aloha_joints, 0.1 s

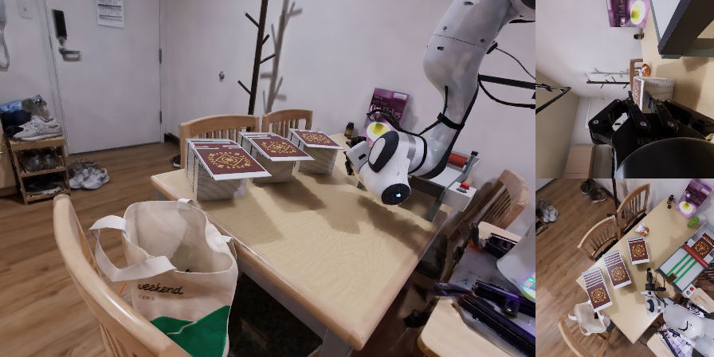R joints 12 29 1 -141 -125 96 82, 567 -91 156, 75 -66 -1, -3 -1 -100, 31. Camera 152 821 439, 58 -70 -42, -71 -68 15
[0.203, 0.513, 0.016, -2.468, -2.188, 1.673, 1.435, 0.36]

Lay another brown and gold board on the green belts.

[0.195, 0.594, -0.005, -2.388, -2.301, 1.685, 1.471, 0.36]
